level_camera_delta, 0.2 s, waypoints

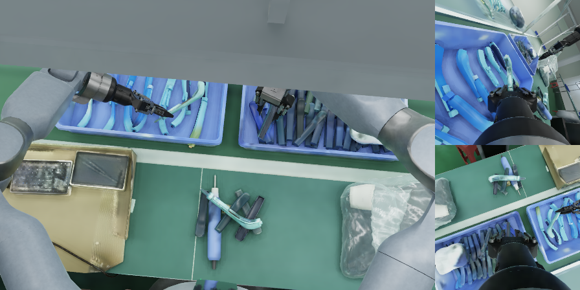R 128 1026 413, -8 99 -10, -90 -2 44, 33. L -136 1115 454, 80 58 -14, 40 -69 -60, 20. Camera 1154, 0 95 31, 100 0 0

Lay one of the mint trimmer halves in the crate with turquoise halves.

R500500500500500500500 L501499501500500500480
